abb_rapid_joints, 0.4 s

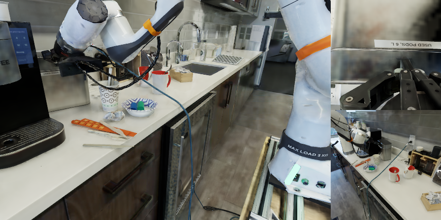R joints 17 31 2 -90 -88 154 101, 811 244 195, 85 -15 -51, 17 98 -1, 0. Camera 87 641 336, 48 -78 -40, -84 -54 5
MoveAbsJ [17.4,30.9,2.2,-89.8,-87.7,153.7,100.6], vmax, fine, tool0;
g_MoveTo 0.0;

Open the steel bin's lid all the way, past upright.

MoveAbsJ [17.2,30.7,2.5,-89.7,-87.7,153.6,100.4], vmax, fine, tool0;
g_MoveTo 0.3;
